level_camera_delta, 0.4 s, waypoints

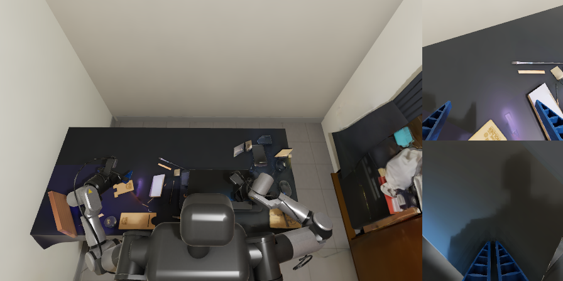R 152 1271 426, -24 94 25, 68 -1 73, 6. L -467 1189 532, 27 59 76, 93 4 -37, 101. Camera 1402, 0 86 51, 100 0 0

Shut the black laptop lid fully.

R496572474493498494499
